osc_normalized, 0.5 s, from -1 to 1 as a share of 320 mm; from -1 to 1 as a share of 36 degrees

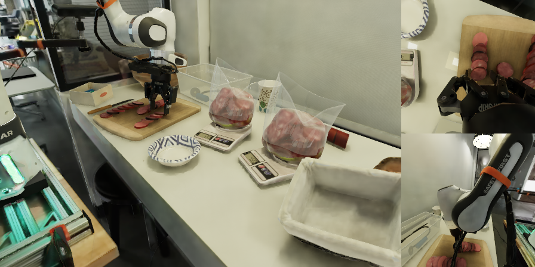R 490 104 42, -21 -5 -98, -23 97 0, 67. Camera 1 -667 416, 59 66 -47, 73 -68 -3

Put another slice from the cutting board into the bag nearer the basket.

[-0.001, -0.001, 0.002, -0.001, 0.003, 0.000, -0.49]
